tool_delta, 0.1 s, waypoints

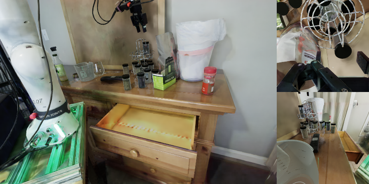R 18 45 956, 19 97 13, -54 -1 84, 65. Camera 352, -5 45 89, 99 10 0

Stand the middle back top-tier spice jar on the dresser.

R457527511498502490501
